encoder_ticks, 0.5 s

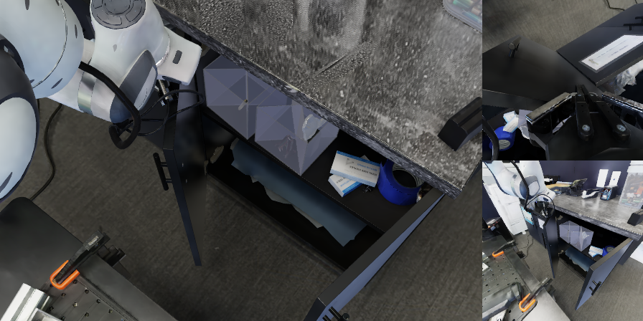R joints 19 48 5 -105 4 173 42, 648 294 -59, 26 22 -94, 37 88 30, 0. Camera 292 -200 733, 36 30 -88, 64 -77 0
2263,2597,2104,856,2090,4011,2522,0

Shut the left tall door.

2274,2593,2029,759,2087,4205,2522,0
